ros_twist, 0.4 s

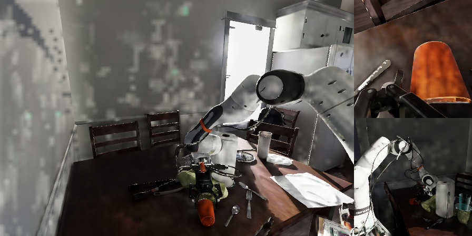R 478 -12 48, -46 54 -71, 78 62 -3, 88. Camera 200 573 604, 59 -77 -23, -79 -61 1

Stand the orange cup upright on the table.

twist: {linear: {x: 0.000, y: 0.000, z: -0.019}, angular: {x: 0.00, y: 0.00, z: 0.00}}
gripper: {position: 0.048}
